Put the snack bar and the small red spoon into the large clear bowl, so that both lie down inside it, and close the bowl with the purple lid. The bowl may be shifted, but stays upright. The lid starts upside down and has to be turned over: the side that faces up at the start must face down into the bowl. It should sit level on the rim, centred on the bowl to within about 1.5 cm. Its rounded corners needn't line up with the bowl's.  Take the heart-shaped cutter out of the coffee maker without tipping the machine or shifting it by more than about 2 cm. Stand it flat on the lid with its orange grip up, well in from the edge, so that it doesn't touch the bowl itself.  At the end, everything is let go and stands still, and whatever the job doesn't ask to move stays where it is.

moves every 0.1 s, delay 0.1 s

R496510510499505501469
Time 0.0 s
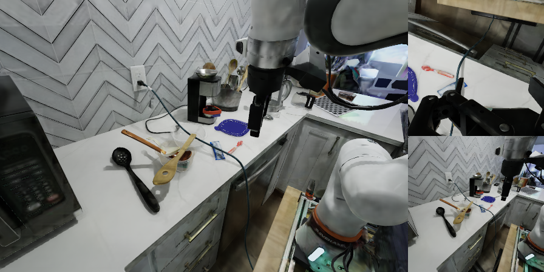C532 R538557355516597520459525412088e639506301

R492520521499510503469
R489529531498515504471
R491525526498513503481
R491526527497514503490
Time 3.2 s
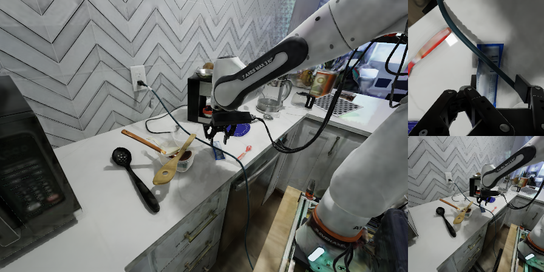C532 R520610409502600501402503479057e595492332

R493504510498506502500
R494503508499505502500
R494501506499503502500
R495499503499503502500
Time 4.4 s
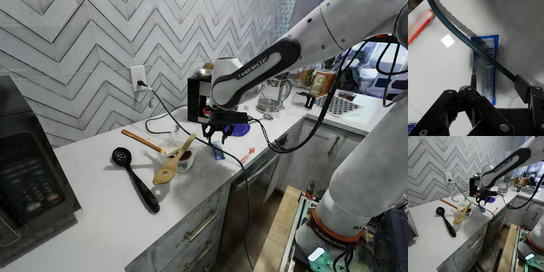C532 R518611412500600500401500485057e593492335

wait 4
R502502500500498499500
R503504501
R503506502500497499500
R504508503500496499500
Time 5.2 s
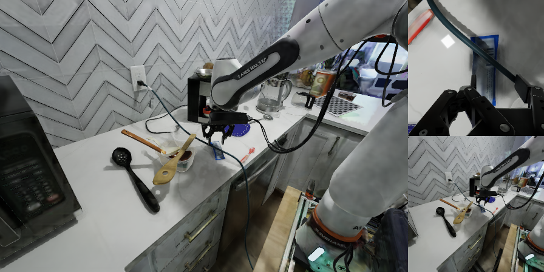C532 R518612412500600500401500485057e593492336

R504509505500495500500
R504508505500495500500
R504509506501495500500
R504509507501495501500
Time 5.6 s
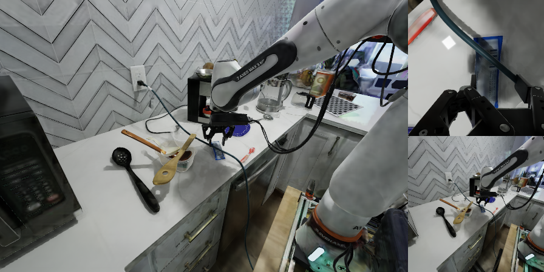C532 R519614413501600499401501484057e592492337

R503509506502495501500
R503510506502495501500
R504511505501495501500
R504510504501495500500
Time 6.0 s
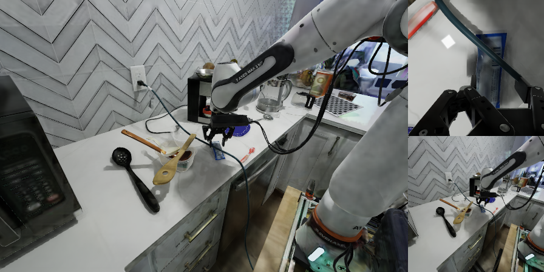C532 R519616414500600499402500481057e591493338

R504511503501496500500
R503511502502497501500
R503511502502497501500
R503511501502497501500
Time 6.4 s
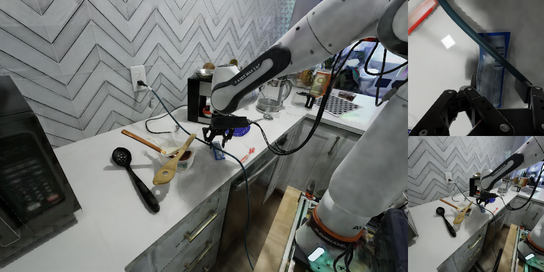C532 R519618414501600498402500480057e590493340

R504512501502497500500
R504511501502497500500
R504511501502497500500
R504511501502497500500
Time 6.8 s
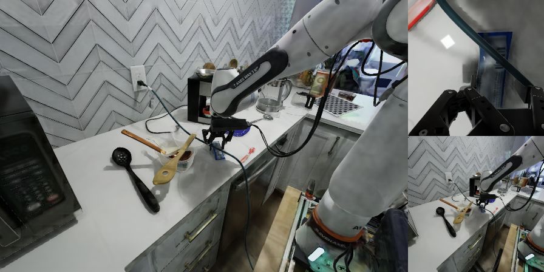C532 R519621415500600498402500480057e589493341

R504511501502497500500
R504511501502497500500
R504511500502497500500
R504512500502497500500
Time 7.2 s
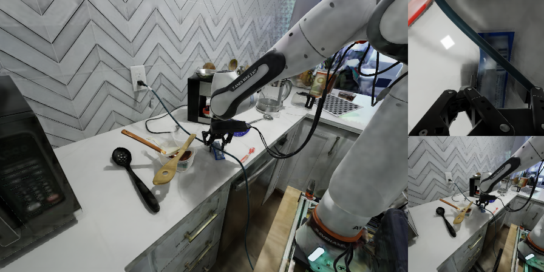C532 R519623415501600498402500480057e588494342

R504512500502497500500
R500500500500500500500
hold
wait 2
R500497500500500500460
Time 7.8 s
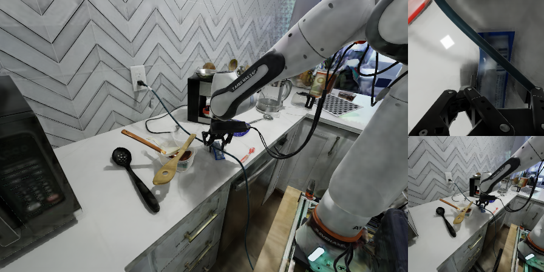C532 R519623415500600498402500480057e588494343

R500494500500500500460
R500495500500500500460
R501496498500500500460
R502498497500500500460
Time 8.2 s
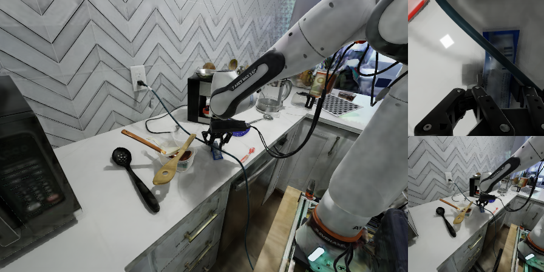C532 R518623415500600498402500480041e588494343

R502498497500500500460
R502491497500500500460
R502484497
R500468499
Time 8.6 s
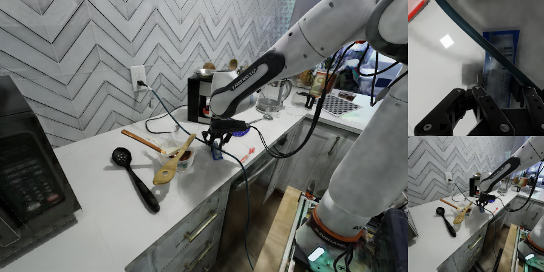C532 R518622415500600498402500480041e588494342

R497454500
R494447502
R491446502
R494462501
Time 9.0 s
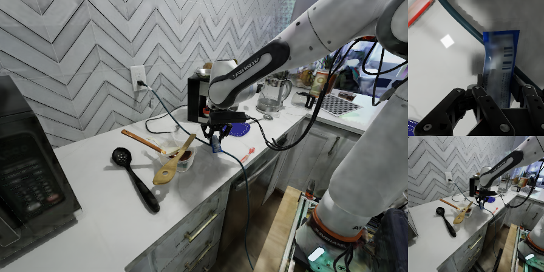C532 R517612417500600498402500480041e590493340

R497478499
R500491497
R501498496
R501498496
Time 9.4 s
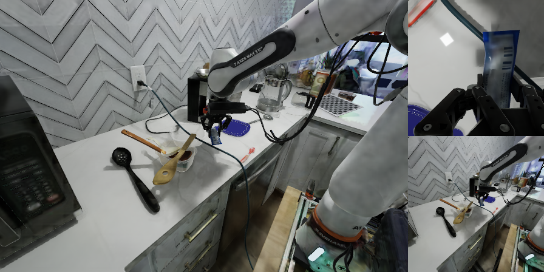C532 R515605417500600498402499480041e592492337

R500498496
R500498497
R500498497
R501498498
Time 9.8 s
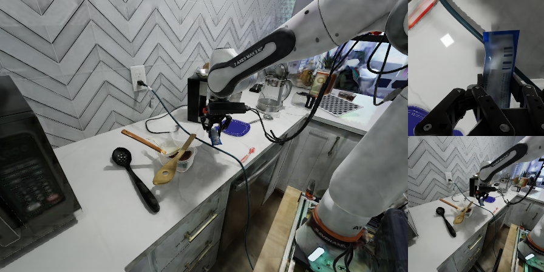C532 R515605417500600498402500480041e592492337

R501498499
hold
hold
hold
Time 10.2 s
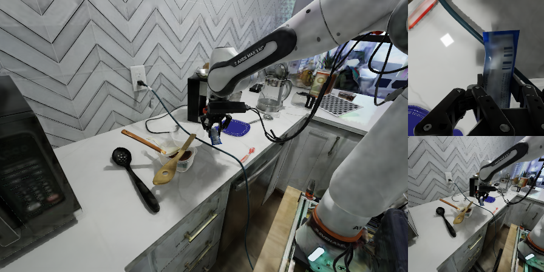C532 R515604417500600498402500480041e592492337

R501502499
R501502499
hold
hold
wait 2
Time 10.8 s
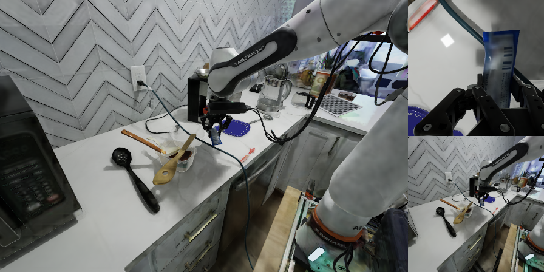C532 R516605416500600498402500480041e592492337

hold
R487493505500506500490
R474487510500513500490
R471486511500513500490
R463485514499515499490
R459486518498518499490
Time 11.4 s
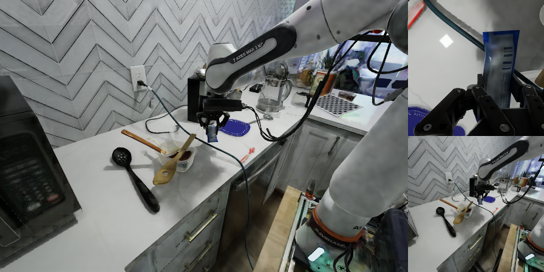C532 R511601417499600499400499491041e591492337

R464491518498515498490
R461493522498517498490
R459494524498519498490
R458498527498522497490
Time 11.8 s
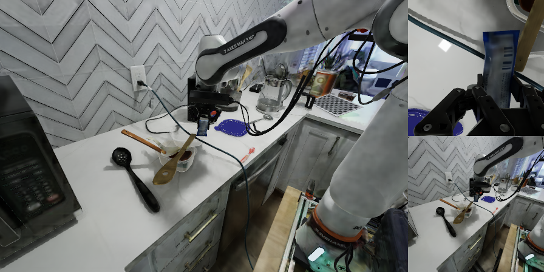C532 R502596420497600499400497508041e587494341

R459503529499524497490
R465513531499524497490
R470521533499525496490
R476528534499525496490
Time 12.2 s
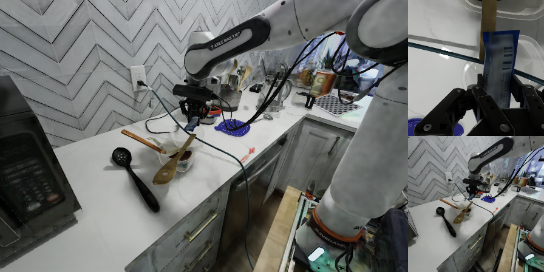C532 R492595424496600498405497532041e581496348

R480532535500525496490
R484538532500520497490
R486541529501516497490
R489547524502510498490
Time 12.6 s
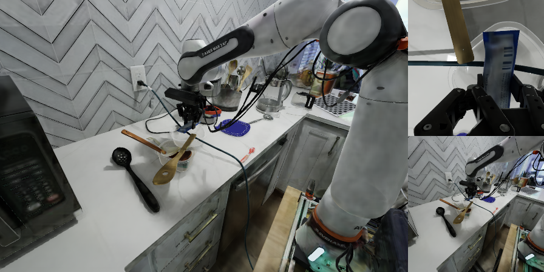C532 R487602430497600497416499554041e575500355

R491551520502505498490
R493544516502502498490
R496537514502500498490
R498527512503500498490
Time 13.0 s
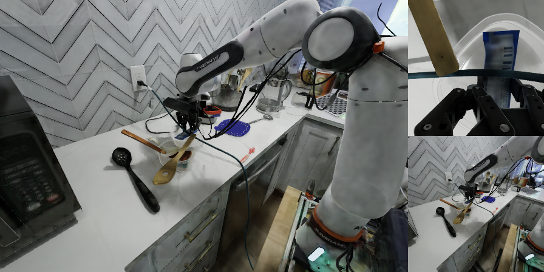C532 R485614432497600496420500560041e571504360

R499520512503500498490
R499516511503499498490
R500514510503499498490
R500512510503499499516
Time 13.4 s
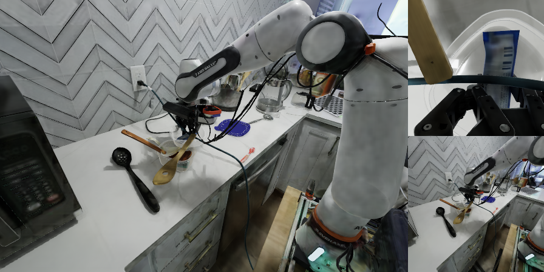C532 R485618433498600496420500560041e569505361

R500511510502499499516
R501511510502499499516
R501510510502499498510
R501510510
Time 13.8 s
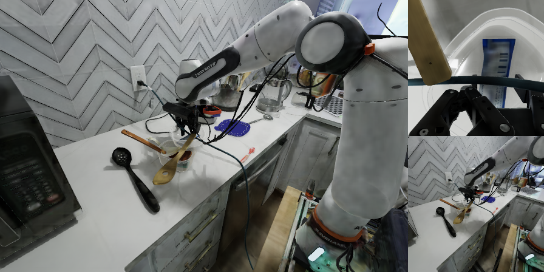C532 R485618433498600497420500560056e569506362

R500510509
R499507506
R497504504
R497500503
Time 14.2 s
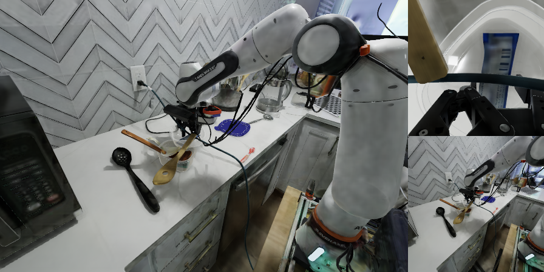C532 R486621435499600498419500559057e568506363

R497497502
R499497501
R501498500
R502490499
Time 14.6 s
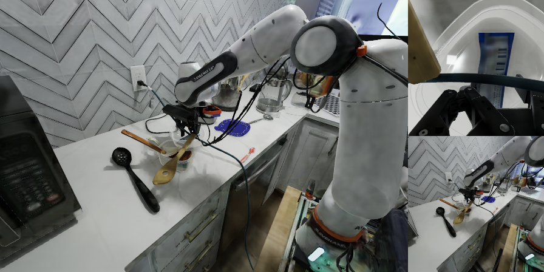C532 R484621436499600499419500559057e568507363

R502481498
R502463498
R503448497
R505439495
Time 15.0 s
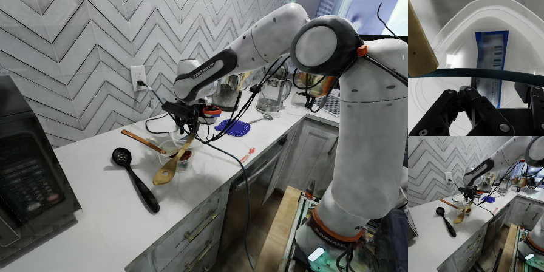C532 R483617437499600499419500559057e568507363

R506437493
R507455492
R507474492
R506491492
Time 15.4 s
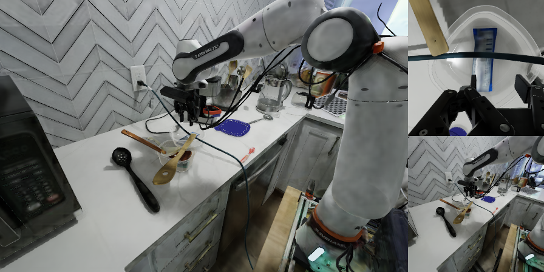C532 R483600437499600500419499559057e571504359

R505499493
R504501494
R503500495
R502500496
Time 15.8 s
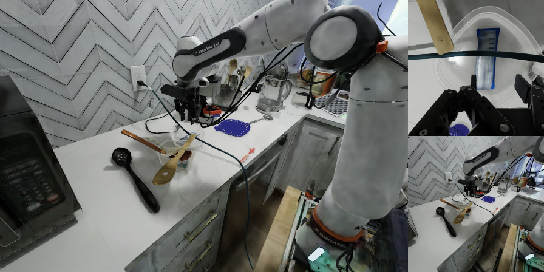C532 R485599436500600499419501559057e572503359

R501499496
R501499496
R500498497
R500498498
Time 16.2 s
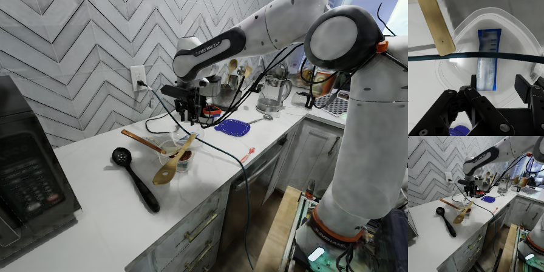C532 R485600436500600498420501559057e572503359

hold
hold
hold
hold
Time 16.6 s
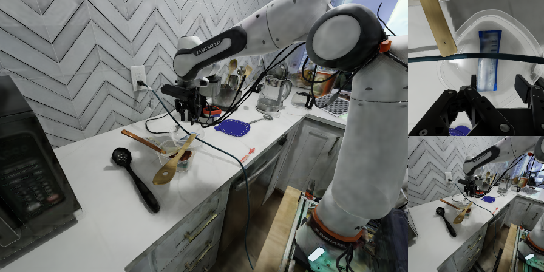C532 R485599435499600498420501559057e572503358

hold
hold
hold
hold
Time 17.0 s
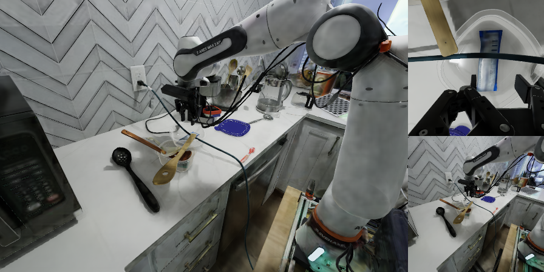C532 R485599435500600498419501559057e572503358

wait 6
R513503496500501501474
R527506491500501500474
R539508486500501500476
R548507481501501500485
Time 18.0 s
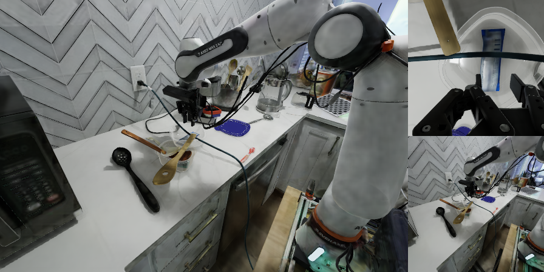C532 R488601435499600498420501560040e574502357

R551505478501501500495
R552504477
R552504477
R552505477
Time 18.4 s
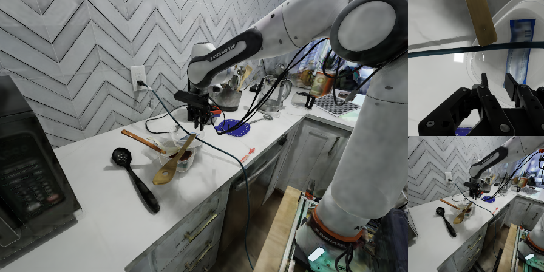C532 R500604430500600498420501560030e580497351

R551505477
R551506477
R551506477501501501500
R549506478
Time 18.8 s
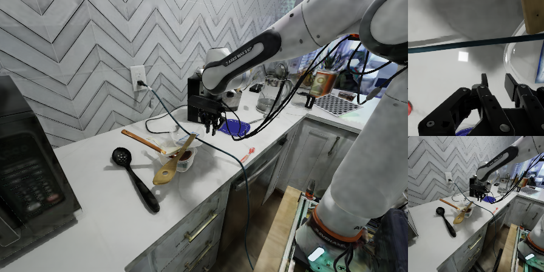C532 R514607425500600498420501561030e588494343

R549506478
R549506478
R548506478502501500500
R548507478
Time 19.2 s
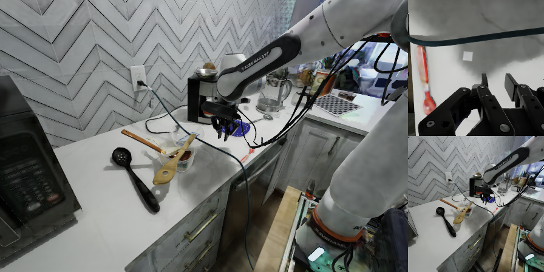C532 R527610419500600497421501562030e595492336

R547507478
R545506480
R535503485
R531501488
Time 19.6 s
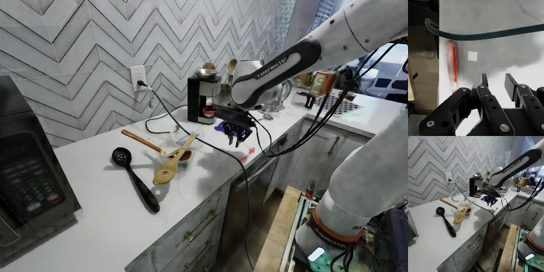C532 R539613413499600497422502563030e602491329

R527500491503500499500
R525500493503500499500
R523500495503499499500
R520499496503499499500
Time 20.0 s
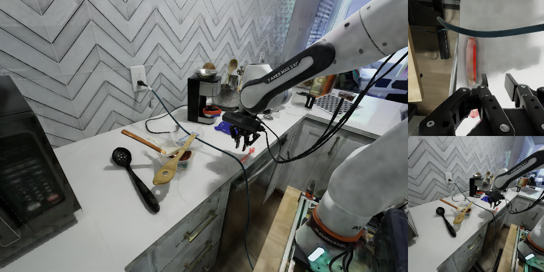C532 R546615409499600497423501563030e606492324

R518499498503499498500
R517498499503499498500
R516498500503499498500
R516498500503499498500
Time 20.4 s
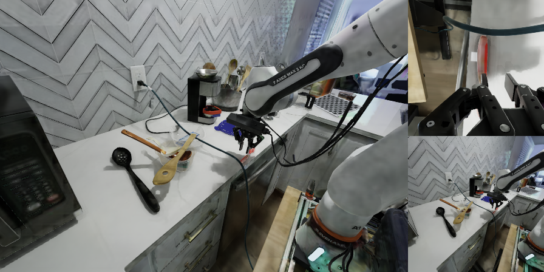C532 R549616407498600497423501563030e608492321

R516498501503499498500
R513497502503499498500
R511496503503499497500
R509496504503499497500
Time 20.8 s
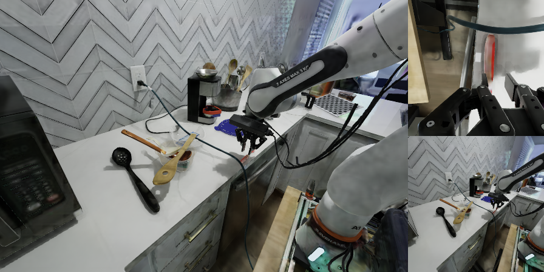C532 R551616406498600497423500564030e609492320

R508496505503499497500
R508496505503499497500
R508496505503499497500
R506496504503499498500
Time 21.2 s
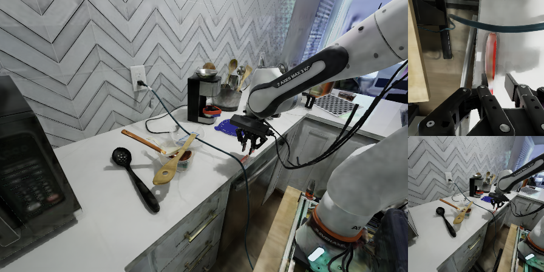C532 R552616406498600498423500563030e610492319

R504497502
R501498500
hold
hold
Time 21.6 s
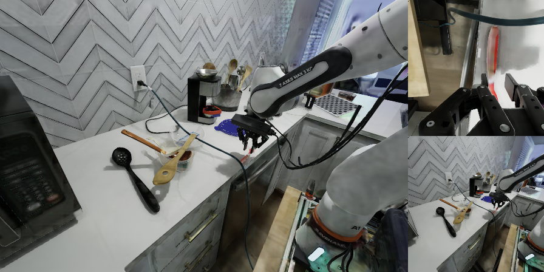C532 R554615407500600500422500562030e610493318

hold
hold
hold
hold
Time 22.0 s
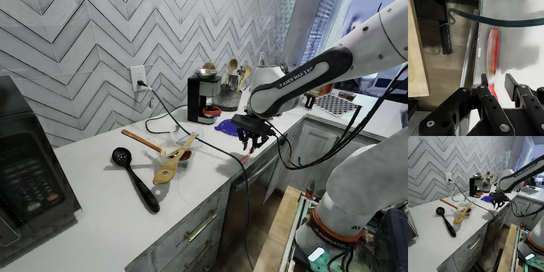C532 R554615407500600500422500563030e610493318

R500504500
R500507500
R500508500
R499510501
R498511501
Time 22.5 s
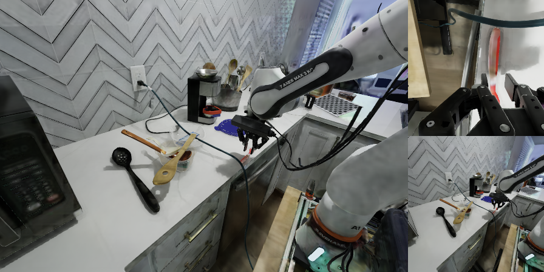C532 R554616406500600500422500563030e610493318

R498511502
R498512502
R497513502
R497512502
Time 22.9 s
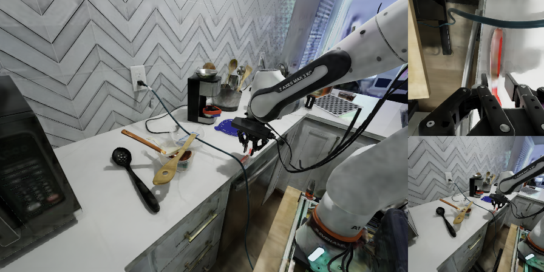C532 R554618406500600500422500563030e609492318

R497513501
R497513501499499500500
R497512501
R497512502
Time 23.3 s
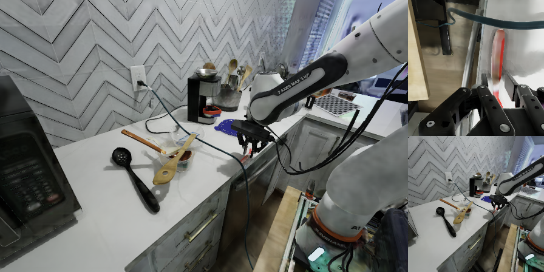C532 R554621406500600500422500563030e608492320

R496513502
R496512502
R496512502
R496512501
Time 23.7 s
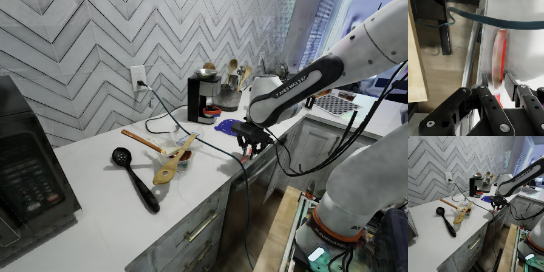C532 R554623406500600500422500563030e607492321

R500500500500500500500
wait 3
R500500500500500500470
R500499500500500500470
R500500500500500500472
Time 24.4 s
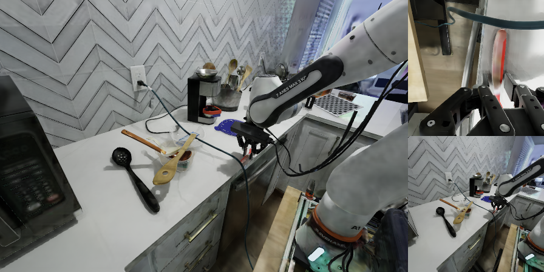C532 R554622406500600500422500563023e607492321

R500500500500500500482
R500500500500500500488
R500500500500500500488
R500493500500500500488
R500486500
R495471502
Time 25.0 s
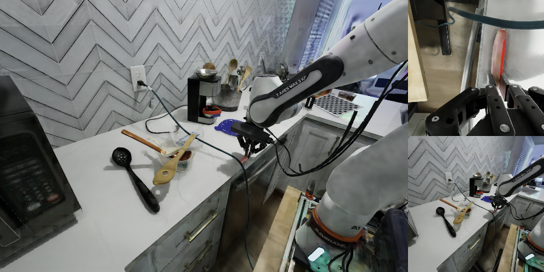C532 R554622406500600501422499563013e608492321

R491456503
R482449507
R475447510
R479462507
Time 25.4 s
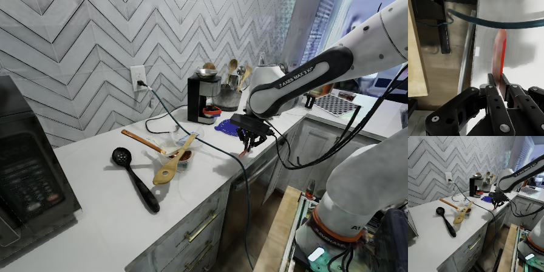C532 R552612407500600502422499563013e610493317

R485478504
R491491500
R494497498497500500490
R495498498497500500490
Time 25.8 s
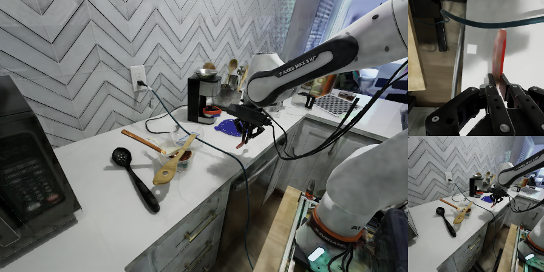C532 R548605409500600503422498563013e611493315

R495498498497500500490
R494498499
R494499500
R495500500
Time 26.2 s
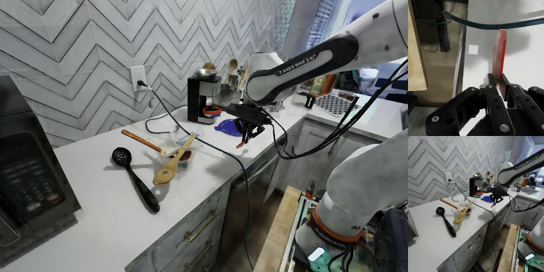C532 R548605409501600502422499563013e611493315

R496502500
R498502500
hold
hold
